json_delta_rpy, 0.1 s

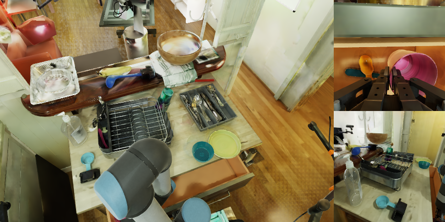R 164 281 -118, 0 13 -99, 0 99 13, 4. Camera -104 169 1069, 55 -22 -80, -36 -93 0

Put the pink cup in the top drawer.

{"arm": {"position": {"x": -0.1, "y": 0.0, "z": -5.5}, "grip": 0.00}}
